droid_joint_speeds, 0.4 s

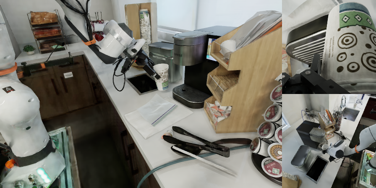R joints 27 5 -8 -130 -69 147 105, 598 136 136, 58 -34 -74, 50 87 -1, 82. Camera 194 -549 479, 34 80 -49, 90 -43 -8

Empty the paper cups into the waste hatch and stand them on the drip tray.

[-0.01, 0.00, 0.00, 0.00, 0.00, 0.01, 0.00, 0.08]
